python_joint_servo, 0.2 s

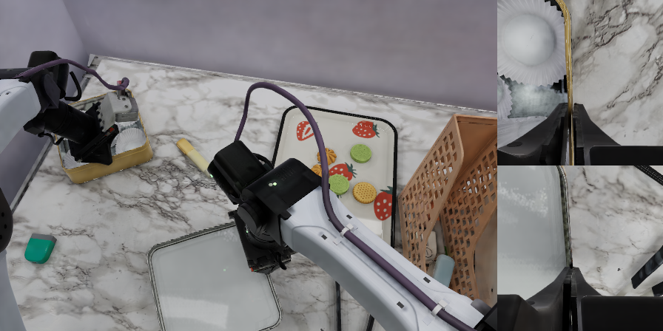R joints 49 119 107 -68 4 20, 268 6 114, 16 8 -98, 48 -88 0, 2. L joints 15 125 103 -58 31 68, 447 365 63, 27 -45 -85, -83 -55 3, 4. Camera 49 -7 752, 53 10 -84, 19 -98 0
right.servo_j([0.853, 2.085, 1.875, -1.190, 0.077, 0.344])
right.gripper.move(0.002)
left.servo_j([0.260, 2.187, 1.806, -1.018, 0.543, 1.188])
left.gripper.move(0.004)

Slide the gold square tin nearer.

right.servo_j([0.767, 2.040, 1.885, -1.209, 0.055, 0.252])
right.gripper.move(0.000)
left.servo_j([0.238, 2.020, 1.554, -0.926, 0.532, 1.199])
left.gripper.move(0.000)
